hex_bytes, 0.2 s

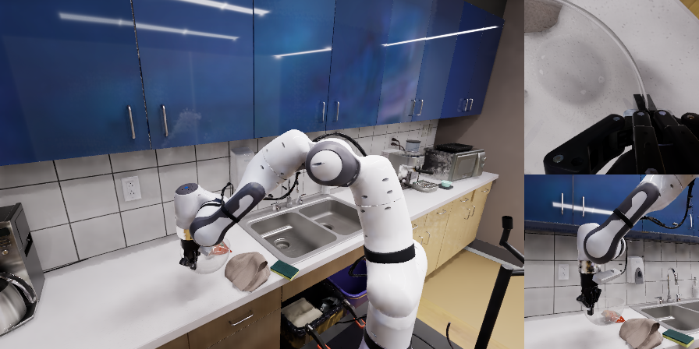R -255 608 791, -7 98 20, -29 17 -94, 3. Camera 758, 0 30 95, 100 0 0

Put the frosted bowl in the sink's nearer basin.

8007E67F5800800800FFF
